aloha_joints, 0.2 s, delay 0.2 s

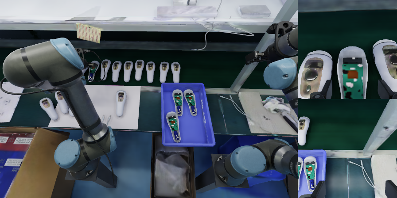R joints -72 -55 -112 -79 84 16, 373 -437 415, 45 1 -90, 1 -100 0, 87. L joints -62 -115 -120 0 73 24, 658 489 91, 64 -3 -77, -4 -100 0, 71. Camera -190 11 953, 55 4 -83, 4 -100 -2
[-1.086, -2.010, -2.102, 0.004, 1.266, 0.424, 0.81, -1.258, -0.957, -1.957, -1.371, 1.464, 0.271, 0.99]

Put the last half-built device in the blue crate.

[-1.086, -2.050, -2.107, 0.050, 1.266, 0.424, 0.74, -1.258, -0.957, -1.957, -1.371, 1.464, 0.271, 0.99]
